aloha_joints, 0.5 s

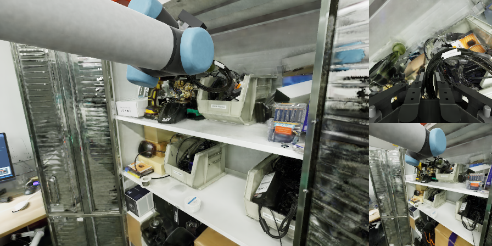R joints -189 -68 75 -169 -77 33, 829 64 545, 95 8 -31, -12 -81 -58, 15. Camera 254 -301 473, 77 60 -21, 60 -80 -3
[-3.294, -1.182, 1.316, -2.949, -1.345, 0.575, 0.18]

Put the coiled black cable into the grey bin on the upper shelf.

[-3.292, -0.968, 1.015, -2.864, -1.345, 0.575, 0.00]
